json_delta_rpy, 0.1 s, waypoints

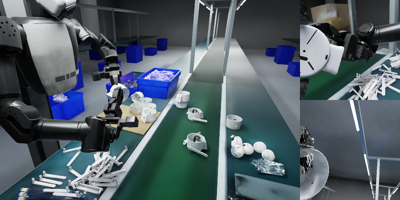R 335 59 304, -12 87 48, 8 49 -87, 8. L 309 82 273, 50 -81 -31, -9 31 -95, 92. Camera 730 -727 607, -27 88 -39, 96 29 -1

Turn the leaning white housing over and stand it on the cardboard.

{"right": {"position": {"x": 0.4, "y": -0.4, "z": 0.2}, "rotation": {"roll": 0.3, "pitch": -0.1, "yaw": -0.4}, "grip": 0.00}, "left": {"position": {"x": -8.3, "y": 5.9, "z": 2.0}, "rotation": {"roll": -0.2, "pitch": -0.2, "yaw": 0.0}}}
